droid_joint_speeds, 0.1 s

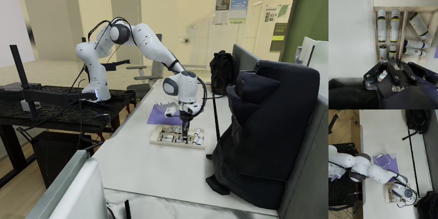R joints -21 58 -8 -80 11 137 -34, 639 -332 25, 0 0 -100, 1 100 0, 22. Camera 682 -1194 570, -16 90 -41, 98 18 0

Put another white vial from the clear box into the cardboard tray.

[0.00, 0.01, 0.00, 0.01, 0.00, 0.00, 0.00, 1.00]
